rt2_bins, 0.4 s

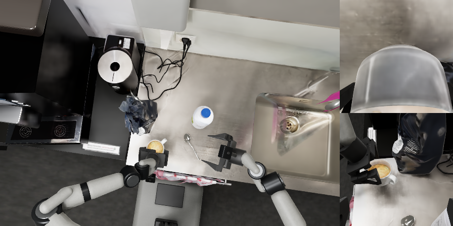R 401 -95 466, 13 89 -43, 99 -13 3, 89. L 370 109 256, 46 0 -89, -1 100 -1, 79. Camera 350 40 1465, 16 2 -99, 15 -99 0

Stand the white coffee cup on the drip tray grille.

0 128 128 128 128 128 128 2 129 129 130 128 128 128 85
